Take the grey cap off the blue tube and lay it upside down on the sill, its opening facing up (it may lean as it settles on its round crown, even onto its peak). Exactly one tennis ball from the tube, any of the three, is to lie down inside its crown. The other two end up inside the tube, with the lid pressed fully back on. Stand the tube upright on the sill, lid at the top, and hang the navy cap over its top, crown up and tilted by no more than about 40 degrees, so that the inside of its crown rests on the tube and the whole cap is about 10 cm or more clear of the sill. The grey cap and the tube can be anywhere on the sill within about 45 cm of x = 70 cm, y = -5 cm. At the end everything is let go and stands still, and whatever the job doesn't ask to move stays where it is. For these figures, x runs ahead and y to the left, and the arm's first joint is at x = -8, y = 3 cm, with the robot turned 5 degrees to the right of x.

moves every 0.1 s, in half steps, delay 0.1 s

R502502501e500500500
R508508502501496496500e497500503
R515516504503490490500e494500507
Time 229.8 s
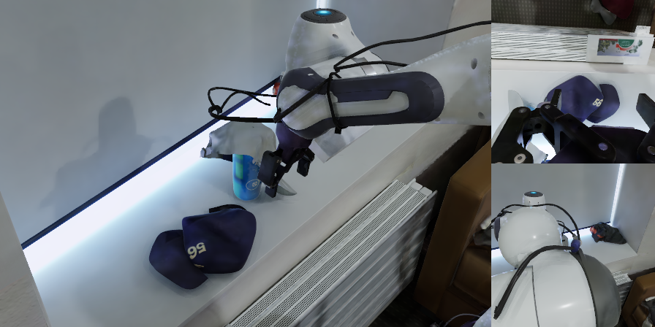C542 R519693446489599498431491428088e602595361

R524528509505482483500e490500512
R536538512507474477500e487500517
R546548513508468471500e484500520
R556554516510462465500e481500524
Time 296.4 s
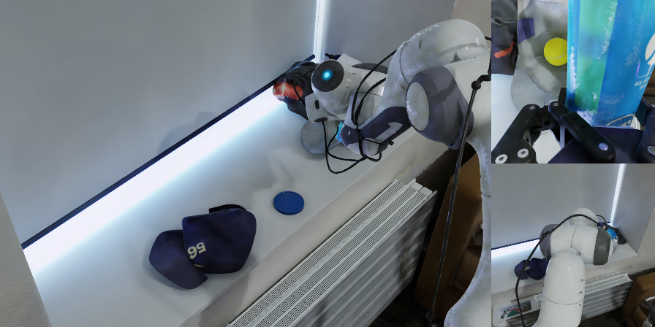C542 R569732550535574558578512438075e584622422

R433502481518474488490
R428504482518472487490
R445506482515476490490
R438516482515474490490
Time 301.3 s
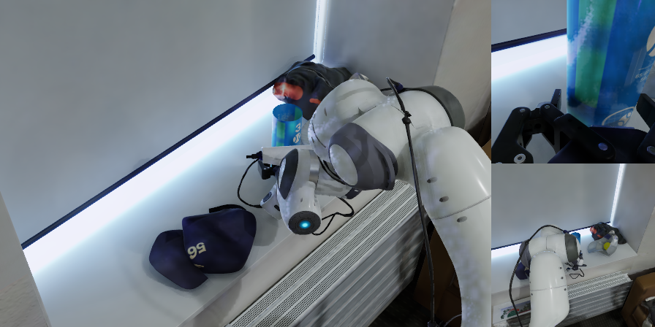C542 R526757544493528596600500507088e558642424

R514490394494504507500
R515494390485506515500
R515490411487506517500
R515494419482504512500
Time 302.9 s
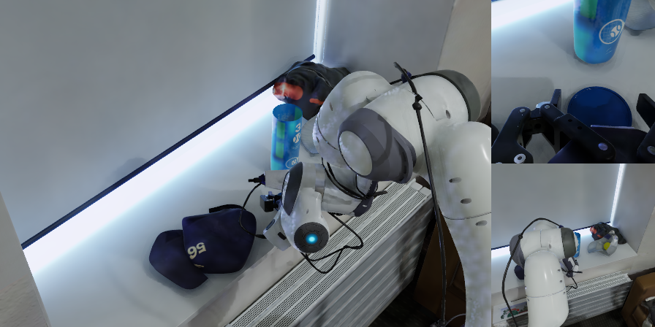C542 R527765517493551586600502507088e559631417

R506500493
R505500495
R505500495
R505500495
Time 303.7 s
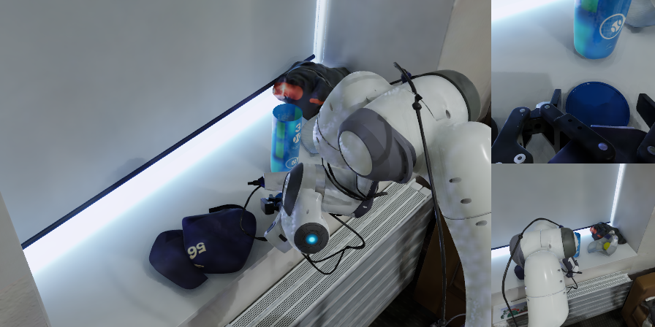C542 R527766516494552585600500508088e559631417

R502494501
R502494501
R500494500
R500494500
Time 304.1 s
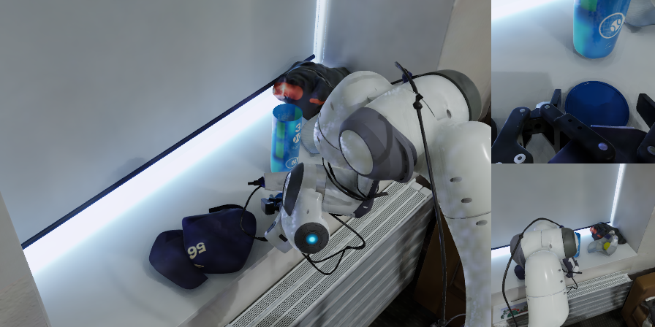C542 R528766516494552585600500507088e560631417

R500496500
hold
hold
hold
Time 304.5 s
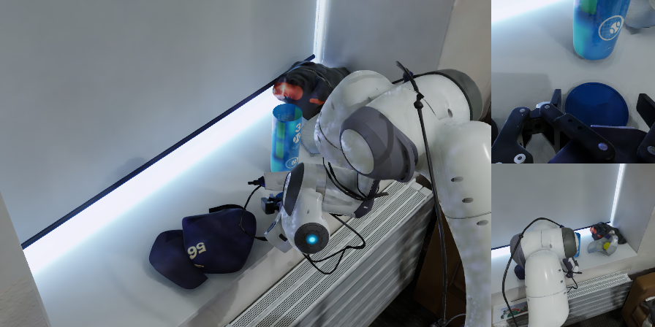C542 R528765516494551586600500507088e560631417

hold
R498506506
R497510510
R497510510
R497516510
R497522510
R495528509
R495534509
R493532509
R493528509
R493524510
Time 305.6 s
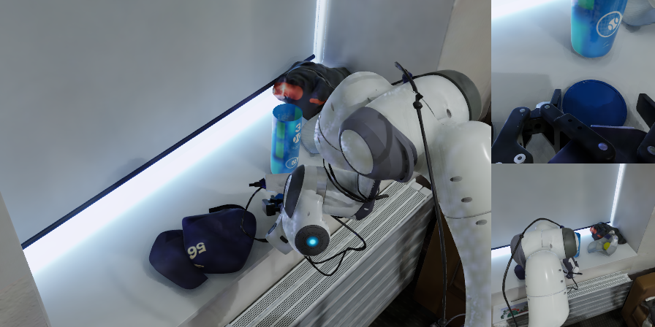C542 R528767516494551586600499507088e560631418

R492520512
R492520512
R492520512
R492518512
R493514509
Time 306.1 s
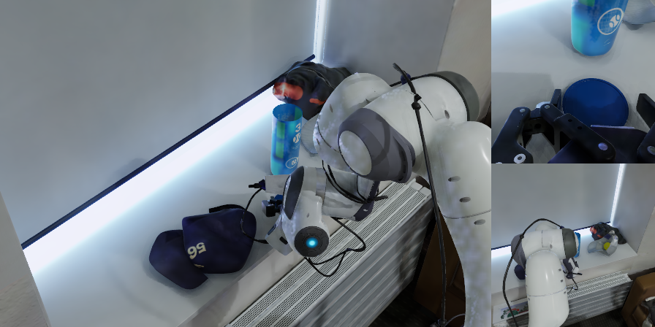C542 R528768517494551586600499507088e559633418

R494510507
R495504503
hold
hold
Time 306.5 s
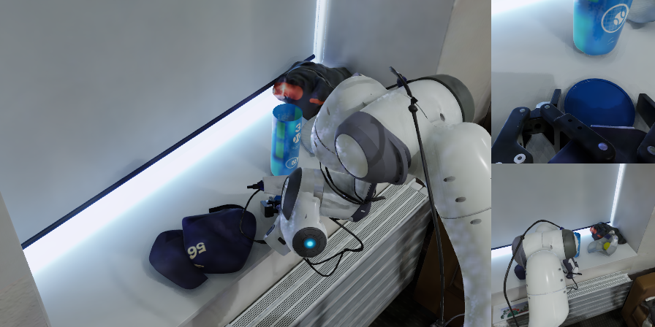C542 R527770518494551586600499507088e558634419

R501500496
R501500496
R501500496498500501460
R501500496498500501460
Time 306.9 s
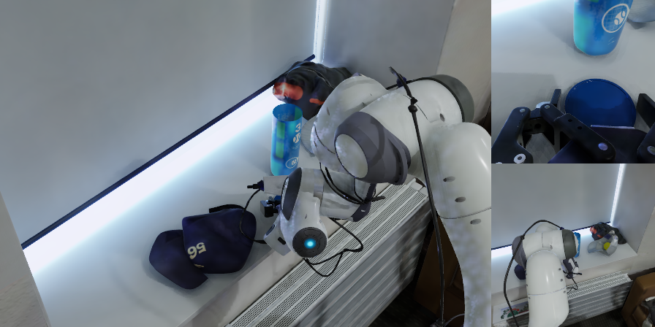C542 R527770518494551586600500507086e558634419

R504500495498500499460
R505502495498500499460
R505502495498500499460
R505502495498500499460
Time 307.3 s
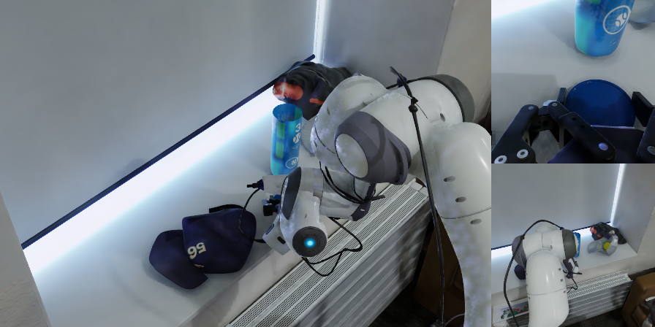C542 R527769518493551586600501507077e559634419

R505502495
R505502495
R505502495
R505502495
R505480495
R505458495498504501490
R507426491493514504490
R505396491490524507490
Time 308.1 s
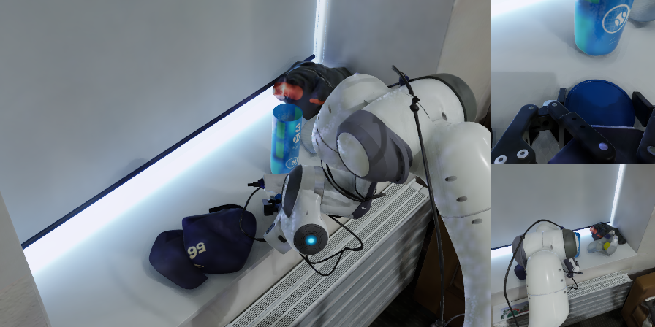C542 R527768518494553584600502506077e560632418

R502360494490526507490
R499334496493522504490
R502322499500512500490
R504320499503506497490
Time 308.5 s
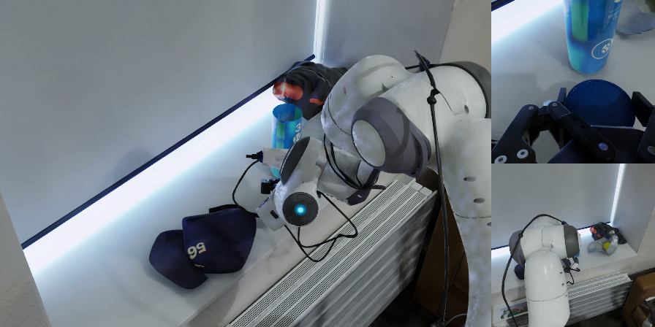C542 R526750519501558581600507494077e565622412

R506326500509498492490
R506330502512492489490
R507344506514490487490
R507356512514490487490
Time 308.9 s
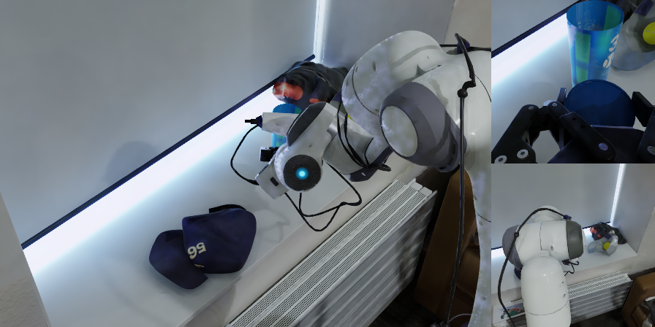C542 R526727521499555584600505498077e571612404

R507400506509494490490
R506438500507498491490
R505470495502500492490
R504486493502502494490
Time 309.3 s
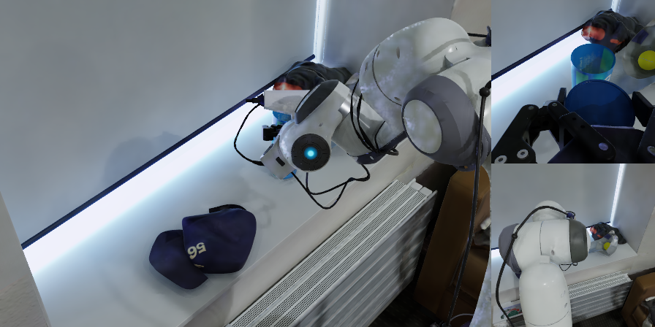C542 R527716523497552585600503502077e575608400

R502488494
R501484496
R501484498
R502484501
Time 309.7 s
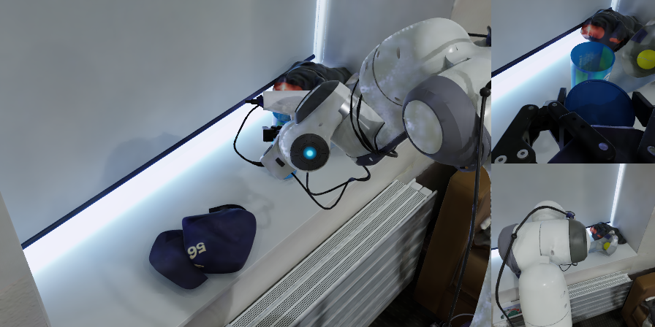C542 R526716522498553585600502502077e576608399

R504488501
R506492502
R504498501
hold
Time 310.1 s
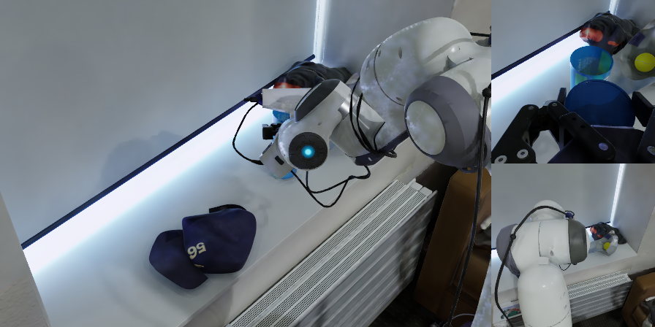C542 R527714522499552586600501501077e576607398

hold
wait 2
R498500530
R495500561
R493500590
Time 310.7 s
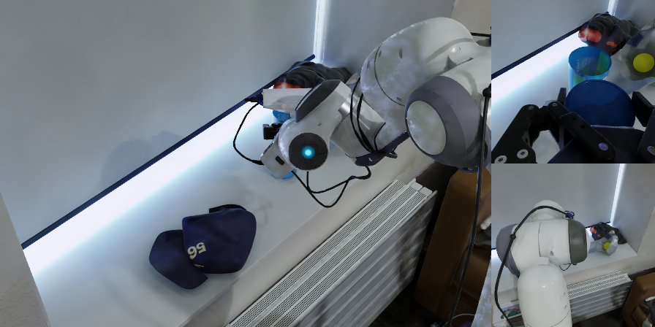C542 R527713523500551586600501500077e575608399

R490506609
R485516618
R482522622496496501490
R480532607496494501490
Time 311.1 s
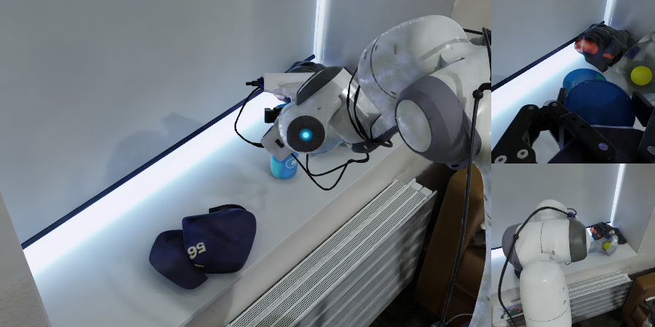C542 R529711537501550587600500498077e574612404

R478538591496494501490
R477538564495494503490
R479532544495494503490
R482526528495494503490
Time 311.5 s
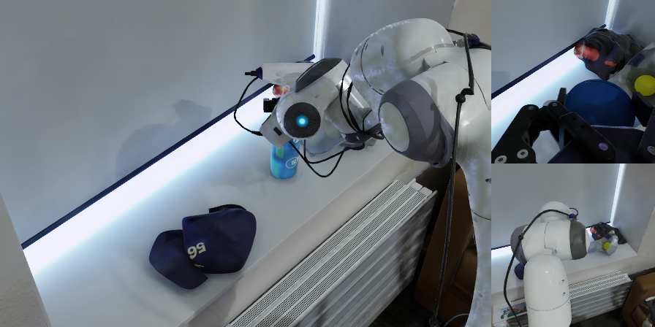C542 R528713546501550587600500498077e571617410

R484520518495494503490
R487518515495494503490
R490518514495494503490
R492518514
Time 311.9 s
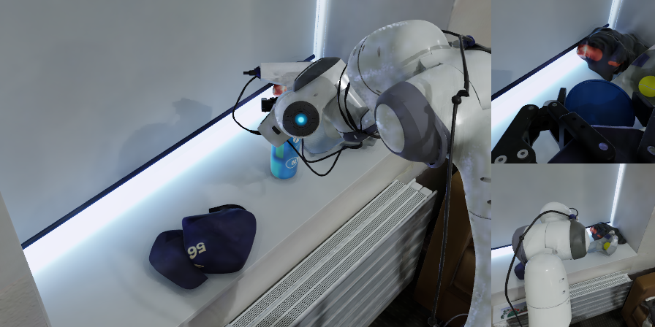C542 R526714547500551586600501500077e571618412

R495514511
R494516507
R496516501
R496516499
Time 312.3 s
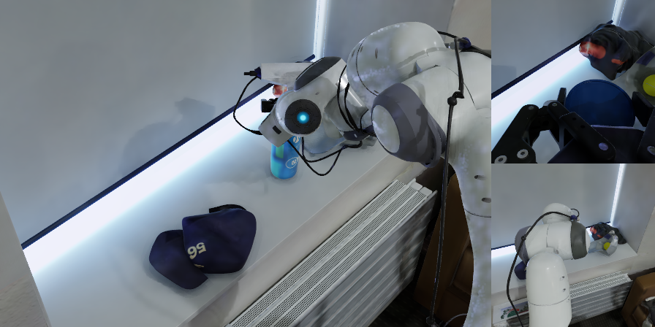C542 R526716548499552585600501501077e570620414

R497516497
R497518495
R498528493
R500536494
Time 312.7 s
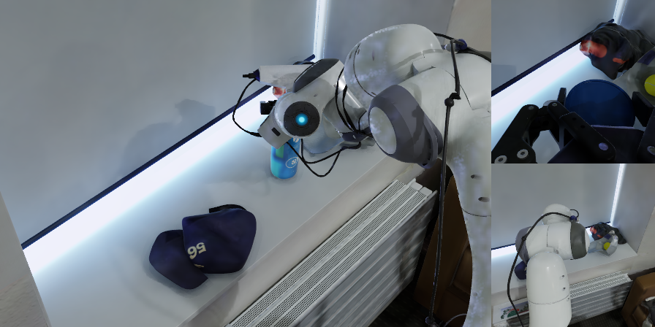C542 R526718549498552585600500502077e570622415

R500540494
R502536492
R502536492
R503522490
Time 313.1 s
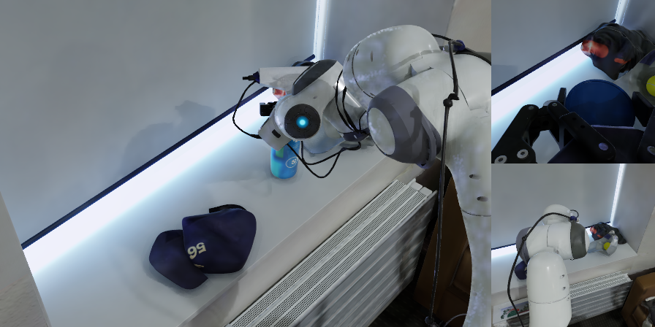C542 R525719549498551586600500503077e569622416

R503506490
R503502490
R503498490
R503492490
R503486490
R503482488
R503476488
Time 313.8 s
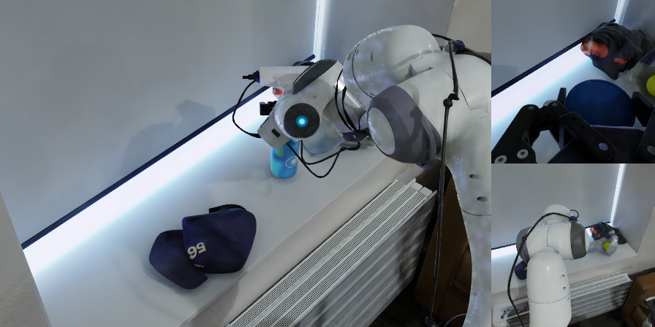C542 R525718549498552585600501502077e569622416

R503476488
R505476491
R505476491
R505476491
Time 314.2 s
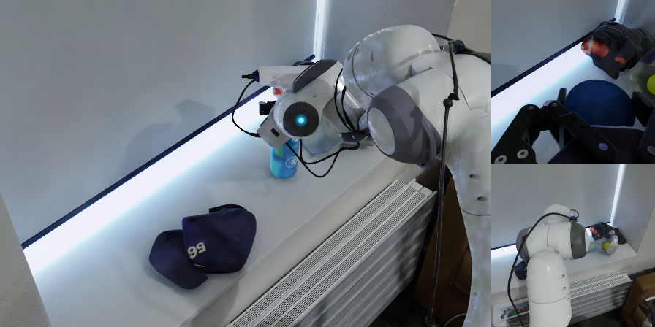C542 R525718549498552585600501502077e569622416

R505478489
R505478489
R505480489
R507484490
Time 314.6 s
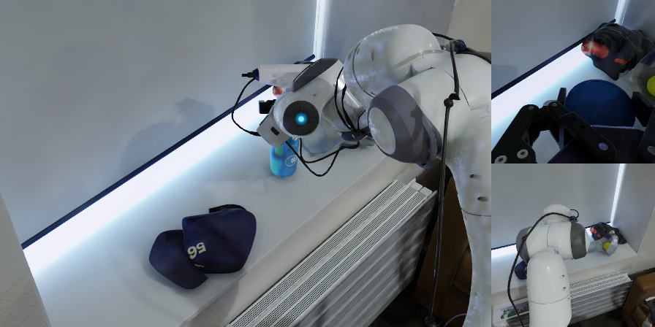C542 R525716550498552586600501502077e570621415

R508492488
R508500488
R505504491
R501504496
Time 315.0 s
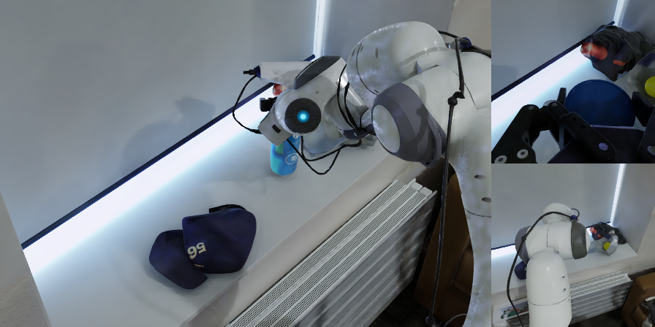C542 R526715548498552585600502502077e571620414

hold
hold
R497498503
R497498503
R499498504
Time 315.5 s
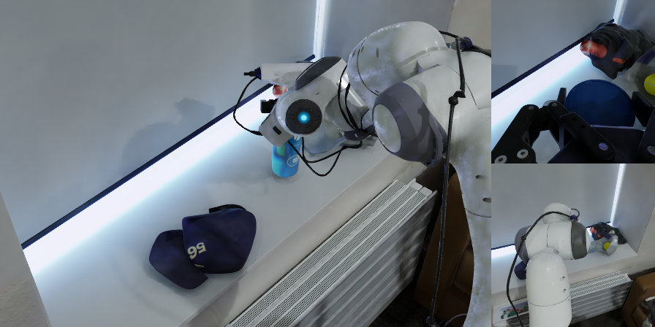C542 R526716547498552585600501502077e571620414

R499498504
R499498504
hold
hold
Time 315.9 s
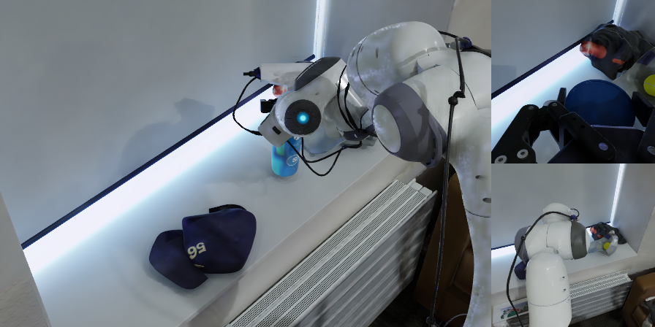C542 R526715548498552585600501501077e570620414

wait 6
R499512504
R499524504
R499534504
R499542504
R497544503
R496536505
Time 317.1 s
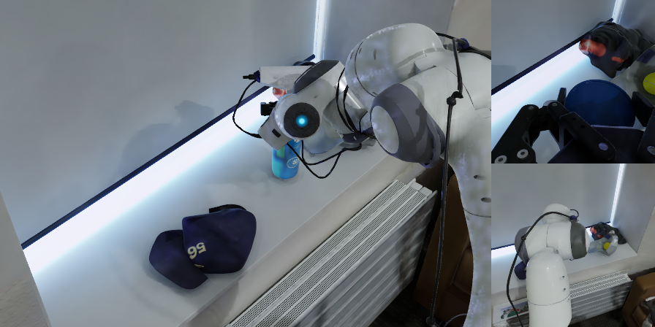C542 R526718548499552585600500501077e570621414

R495528505
R497528503
R497528503
R497528503
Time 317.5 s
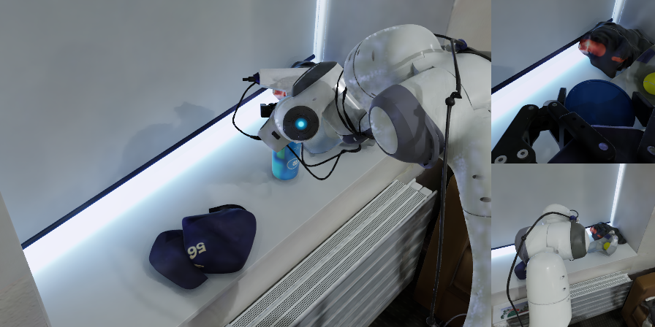C542 R526718548499551586600500501077e570621415

R497516503
R498504501
R496504501
R496504499
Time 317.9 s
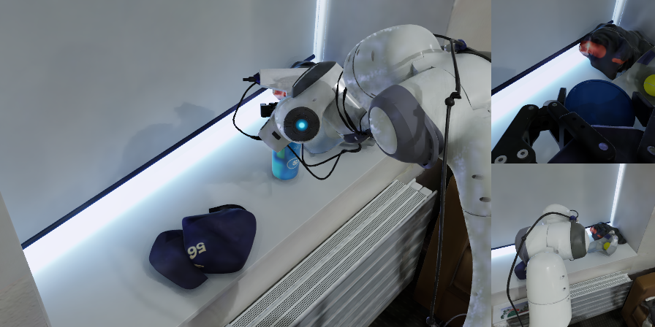C542 R526718548499551586600500501077e570621415

R496504499498500501514
R498504499498500501511
R498506499498500501511
R498504499498500501505
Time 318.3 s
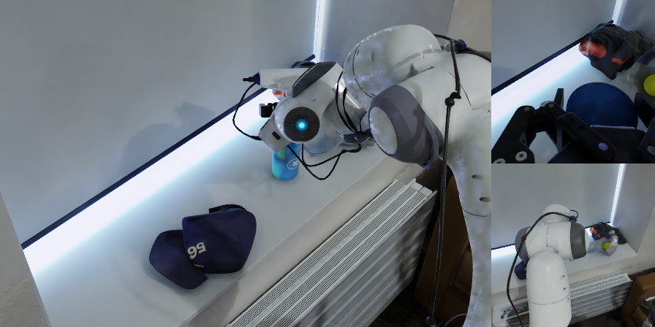C542 R526719548499551586600500501088e570621415

hold
hold
hold
hold
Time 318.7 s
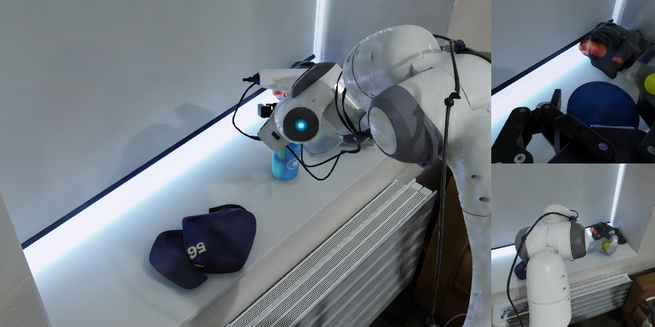C542 R526719548499551586600501501088e569621415

hold
hold
hold
hold
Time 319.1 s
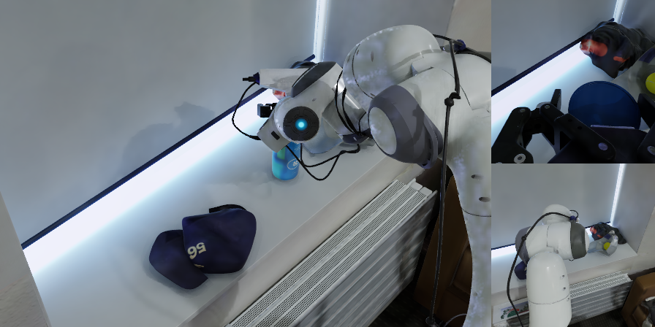C542 R526719548498551586600501501088e570621415

hold
hold
hold
hold
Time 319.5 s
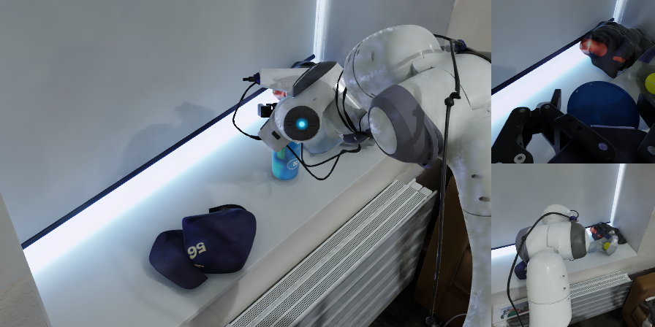C542 R526719548498552586600501501088e570621415

R498480477
R499460454
R494456434491510508495
R491458416483520516495
R487470407476528520492
